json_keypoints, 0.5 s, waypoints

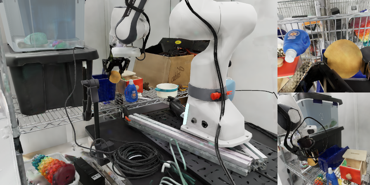R 565 81 161, 24 3 -97, 1 100 4, 55. Camera -555 552 457, 84 -46 -30, -48 -88 0
{"arm": {"points": [536.0, 77.4, 277.0, 565.1, 43.8, 159.3, 565.7, 119.1, 162.1]}}

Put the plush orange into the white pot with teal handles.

{"arm": {"points": [554.2, -102.6, 320.4, 560.3, -119.9, 200.6, 560.3, -85.1, 200.6]}}
